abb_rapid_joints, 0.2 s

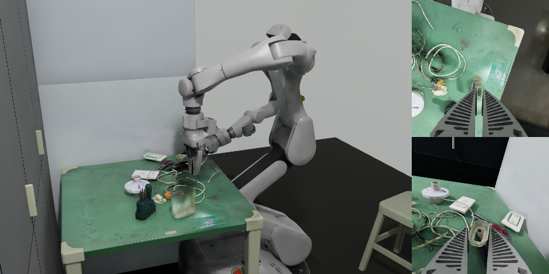R joints -111 -11 -29 -130 -2 -26 -43, 407 -149 78, 88 -21 -44, -14 -97 18, 44. L joints -48 49 136 -89 2 -41 -59, 495 267 189, 0 0 -100, -26 96 0, 13. Camera 955 1693 877, -32 -88 -34, -94 34 0
T_ROB_R: MoveAbsJ [-110.6,-11.1,-29.4,-130.4,-1.7,-26.4,-42.6], vmax, fine, tool0;
T_ROB_R: g_MoveTo 43.9;
T_ROB_L: MoveAbsJ [-47.6,48.7,135.8,-89.5,2.1,-41.2,-58.8], vmax, fine, tool0;
T_ROB_L: g_MoveTo 12.7;

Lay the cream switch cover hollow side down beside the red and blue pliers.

T_ROB_R: MoveAbsJ [-109.9,-19.0,-32.6,-134.9,-10.7,-39.9,-42.3], vmax, fine, tool0;
T_ROB_R: g_MoveTo 39.8;
T_ROB_L: g_MoveTo 14.3;
